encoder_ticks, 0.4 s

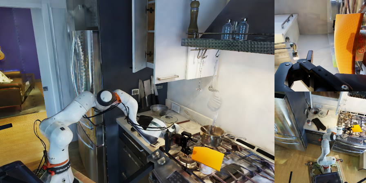R joints -5 58 -41 -86 -82 129 54, 531 -619 174, -16 -99 0, 8 -1 -100, 88. Camera -476 -932 842, 76 58 -30, 60 -80 0
1995,2702,1581,1069,1116,3514,2666,88

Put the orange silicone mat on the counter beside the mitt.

1986,2719,1579,1088,1110,3528,2667,88
